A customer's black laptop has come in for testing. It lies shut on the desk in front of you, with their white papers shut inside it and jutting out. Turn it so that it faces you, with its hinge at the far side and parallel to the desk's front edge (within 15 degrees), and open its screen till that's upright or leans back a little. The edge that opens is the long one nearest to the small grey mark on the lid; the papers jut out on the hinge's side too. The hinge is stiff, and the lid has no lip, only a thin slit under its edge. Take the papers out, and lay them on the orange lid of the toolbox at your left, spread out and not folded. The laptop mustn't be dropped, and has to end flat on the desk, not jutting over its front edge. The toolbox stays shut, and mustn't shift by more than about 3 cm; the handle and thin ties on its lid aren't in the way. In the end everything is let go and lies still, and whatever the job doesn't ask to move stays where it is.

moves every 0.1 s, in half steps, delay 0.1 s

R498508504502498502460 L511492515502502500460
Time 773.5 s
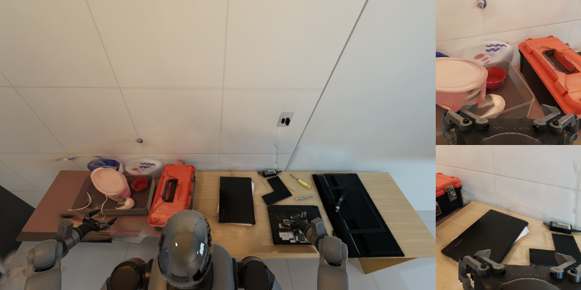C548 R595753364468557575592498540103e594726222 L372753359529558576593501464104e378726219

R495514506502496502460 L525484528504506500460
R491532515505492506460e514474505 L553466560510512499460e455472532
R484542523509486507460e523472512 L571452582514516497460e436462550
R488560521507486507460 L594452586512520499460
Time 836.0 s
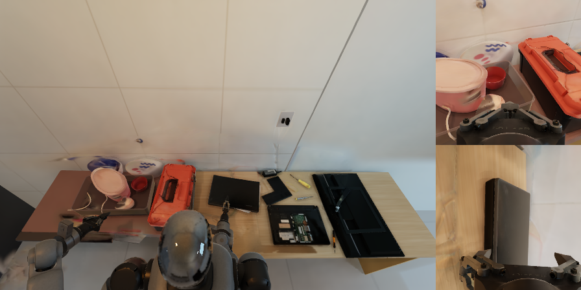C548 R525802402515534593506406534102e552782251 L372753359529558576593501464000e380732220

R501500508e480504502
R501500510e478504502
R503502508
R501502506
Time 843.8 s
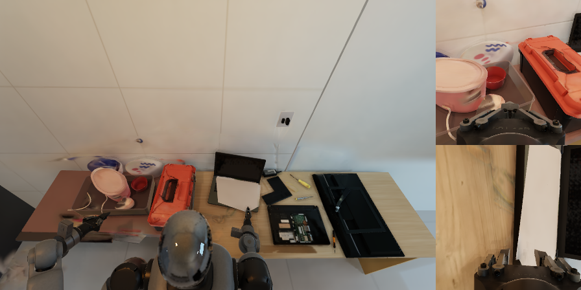C548 R559813392515553583509415552041e566773240 L372753359529558576593501464000e380732220

R498500500500500500460
R498500500500500500460
R500498500500500500471
R500498500500500500491
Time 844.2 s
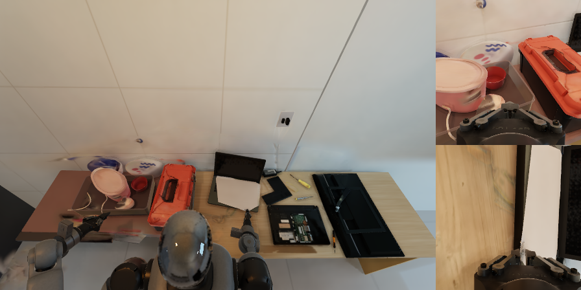C548 R558813392515553583509415552010e566773240 L372753359529558576593501464000e380732220

R500498500500500500491
R502498500500500500491
R499490494502498500491
R499482488502496500491
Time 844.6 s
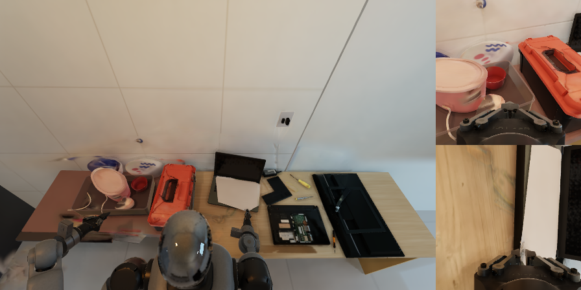C548 R558812391515553584509415552010e567771239 L372753359529558576593501464000e380732220

R493464470504488500491
R492444459508482499491
R489418461514470501491
R483398471518462502491
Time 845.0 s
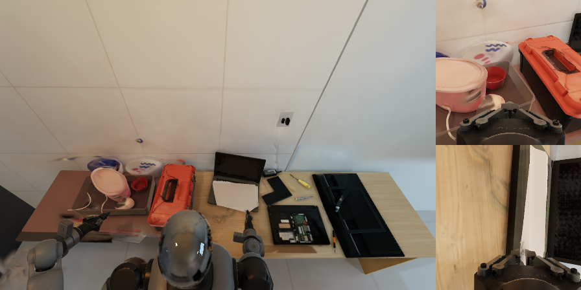C548 R555801385502547588503412547010e573762232 L372753359529558576593501464000e380732220

R487382489520454500491e586412476
R482376504520450502491e593422502
R485372511520448502491
R485376511520448504491
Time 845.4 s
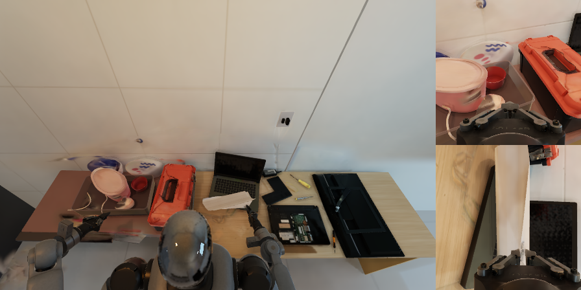C548 R550776385467533588492406532010e589747230 L372753359529558576593501464000e380732220

R485378511518454502491
R479382512514458501491
R463380511510464499491
R455382512506470499491
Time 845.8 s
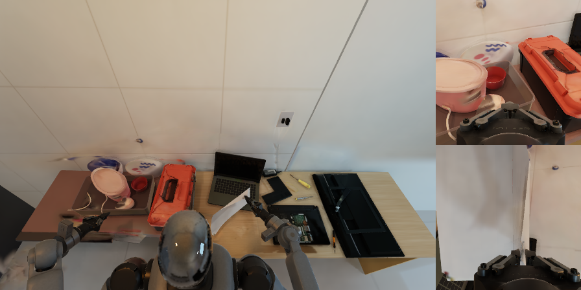C548 R544750387440523576487403519009e604738241 L372753359529558576593501464000e380732220

R442384507504474498491e569440574
R438386507502476496491e565434579
R432390504500476496491
R434388506502476496491
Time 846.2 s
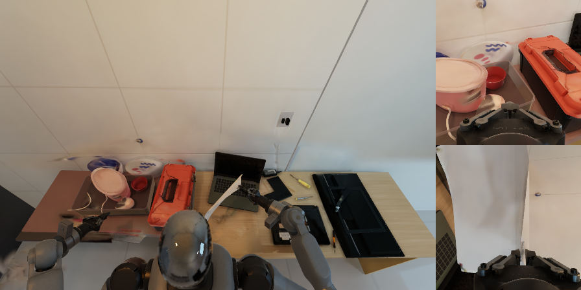C548 R533729388428523565484403517009e615728255 L372753359529558576593501464000e380732220

R444398507502480496491
R455410508500484496491
R470438507500488498491
R482460506502492498491
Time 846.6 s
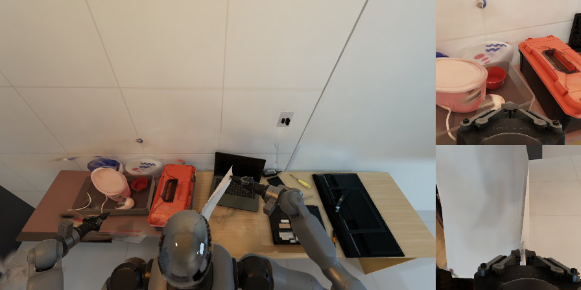C548 R521708389419525554480403514009e623716271 L372753359529558576593501464000e380732220

R494484505
R498494502
hold
hold
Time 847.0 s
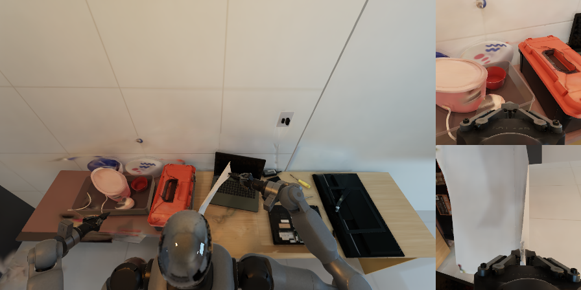C548 R520706389419525553479403514009e624714275 L372753359529558576593501464000e380732220

hold
hold
hold
hold
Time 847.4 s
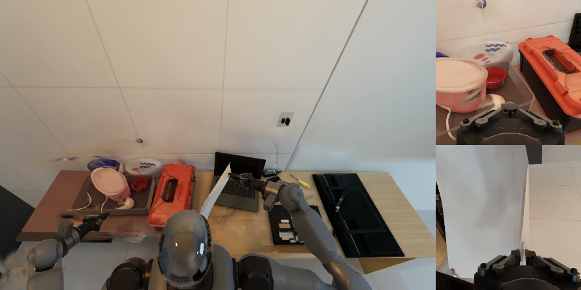C548 R520706389419525553479403514009e624713275 L372753359529558576593501464000e380732220

hold
hold
hold
hold
